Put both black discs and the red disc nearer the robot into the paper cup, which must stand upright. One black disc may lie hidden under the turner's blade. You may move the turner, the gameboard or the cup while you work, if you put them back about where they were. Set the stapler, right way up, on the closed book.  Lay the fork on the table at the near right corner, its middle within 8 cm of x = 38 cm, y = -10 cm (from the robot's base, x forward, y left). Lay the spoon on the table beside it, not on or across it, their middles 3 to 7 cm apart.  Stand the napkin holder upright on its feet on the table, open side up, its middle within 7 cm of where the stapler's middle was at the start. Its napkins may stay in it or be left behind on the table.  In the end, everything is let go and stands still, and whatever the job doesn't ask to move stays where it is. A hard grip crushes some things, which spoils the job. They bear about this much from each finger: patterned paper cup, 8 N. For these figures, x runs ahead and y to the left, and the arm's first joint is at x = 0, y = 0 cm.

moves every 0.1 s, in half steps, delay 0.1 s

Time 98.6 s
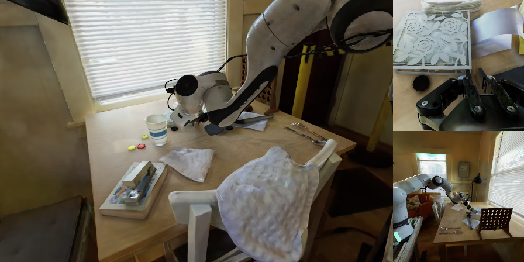C528 R493605465503570571600498497020e581501372

R488516508498506504480
R488512508499504502483
R487504505501502503492
R486500503
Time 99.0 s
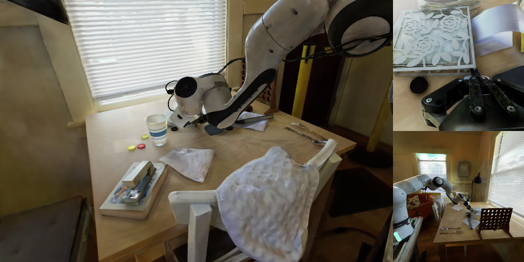C528 R493607466505571571600499495002e581503373

R489500500
R492500499
R494500498
R496500498
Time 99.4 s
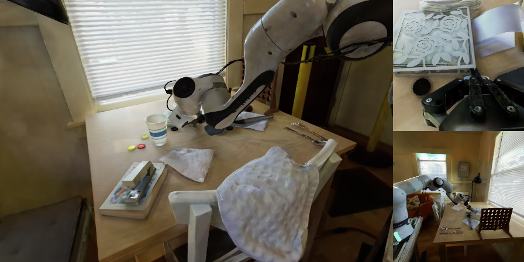C528 R492607467505570571600499494002e581504373

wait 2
R498488495
R497478490
R497464481
R497450475
R498438467
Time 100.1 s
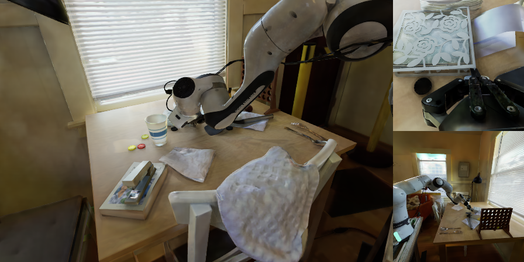C528 R491607466504570571600500495002e581504373

R502426462
R512432470
R522442479
R529454488
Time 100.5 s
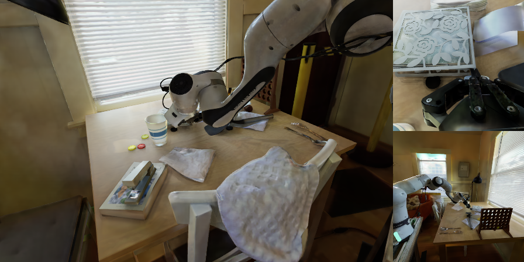C528 R488603462501571571600501497002e581502371

R531462493500504496497
R528466494502504496497
R526464495
R524466495
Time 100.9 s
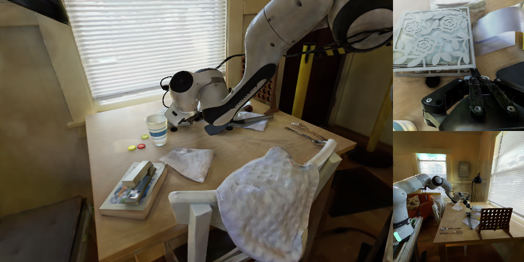C528 R488602461502571570600501496002e581499370

R522472498
R520484499
R516496504
R509504506
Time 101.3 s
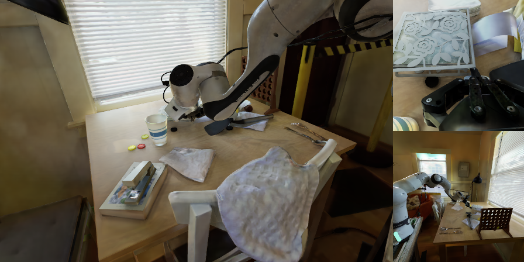C528 R491597460504571570600500495002e582495369

R501506507
R496504505
R491502505
R490502504
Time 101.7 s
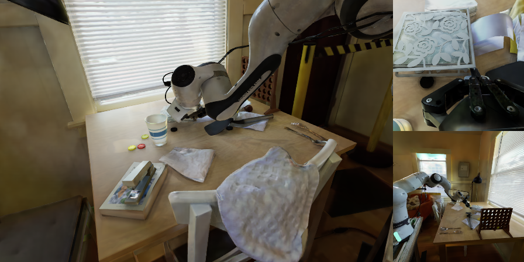C528 R493597460505571571600499495002e582494369

R490502503
R490502503
R490502503
R490502503
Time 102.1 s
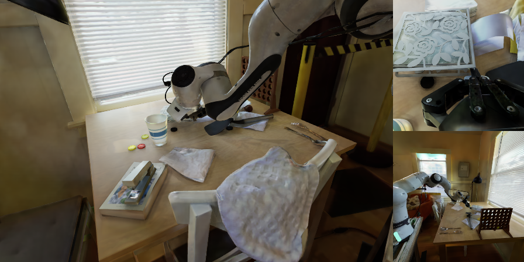C528 R492597460505571571600499494002e582494369

R491502505
R491502505
R494504504
R495504502
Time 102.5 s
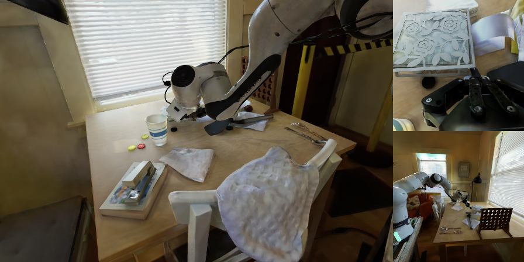C528 R492597460504570571600500495002e582494369

R497504501
hold
hold
hold
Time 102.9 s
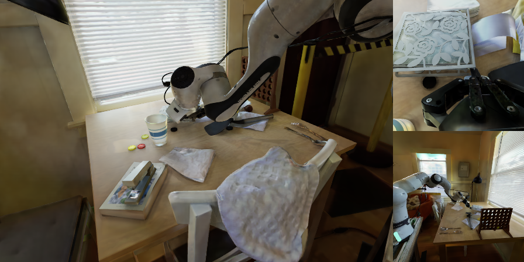C528 R491598461504570571600500495002e582495369

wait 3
R507476494
R512454487
R518428482
R527406472
R545400458497502497497
